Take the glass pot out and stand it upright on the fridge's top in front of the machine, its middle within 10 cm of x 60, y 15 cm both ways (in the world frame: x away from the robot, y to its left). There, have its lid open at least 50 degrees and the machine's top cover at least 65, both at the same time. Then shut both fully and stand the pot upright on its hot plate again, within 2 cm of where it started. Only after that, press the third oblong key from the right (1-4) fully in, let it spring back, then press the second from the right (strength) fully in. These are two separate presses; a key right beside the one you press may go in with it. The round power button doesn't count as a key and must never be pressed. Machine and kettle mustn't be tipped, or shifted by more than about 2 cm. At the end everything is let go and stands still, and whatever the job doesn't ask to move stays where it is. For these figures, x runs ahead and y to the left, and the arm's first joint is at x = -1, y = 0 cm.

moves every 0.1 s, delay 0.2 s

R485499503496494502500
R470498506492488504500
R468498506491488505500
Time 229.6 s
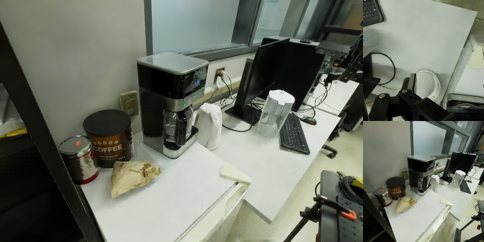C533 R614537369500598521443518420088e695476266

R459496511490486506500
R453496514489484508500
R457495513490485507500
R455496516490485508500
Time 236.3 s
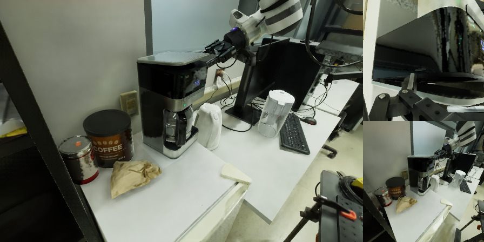C533 R522543416419554479526501403088e630480326

R465444510496507510500
R460452516495508513500
R458465523495509513500
R460477527496510511500
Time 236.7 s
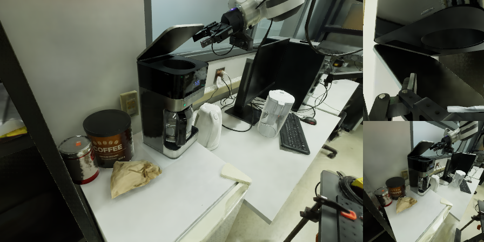C533 R515528417414547481523502403088e630480326

R458486530496510510500
R455490532496510510500
R460492528497508509500
R460495529497507509500
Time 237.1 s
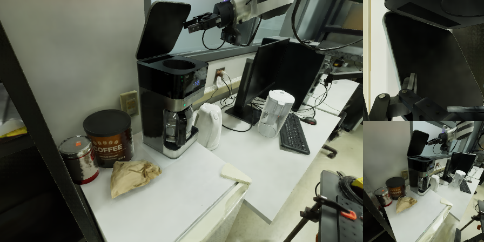C533 R504519423407534486515502401088e626484330

R461496529497506509500
R471497523498505506500
R480499516499504503500
R502503505499502498491
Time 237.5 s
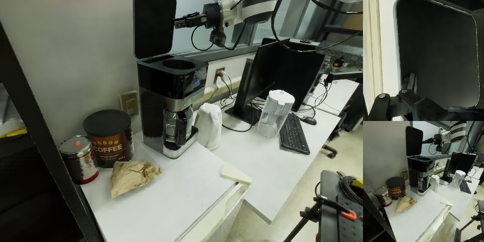C533 R494518429403524491510501400088e621491335

R520505495499501496491
R535508488499500493491
R533508485499500493500
R541510478501498492491
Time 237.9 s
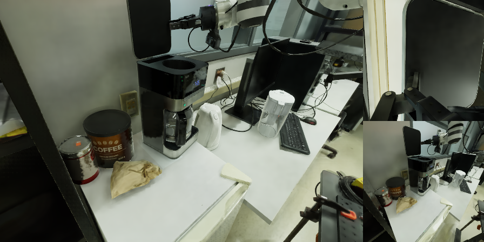C533 R492520432403523492509501400079e619494337

R545512473501497491491
R551516470502497490492
R542514474501497491500
R544514472501497491492
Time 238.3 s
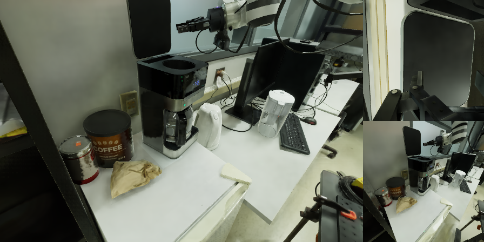C533 R501522430404527491510500400070e623489334

R546516471501497491491
R551518469501497490492
R542515473501497492500
R544514471501497492492
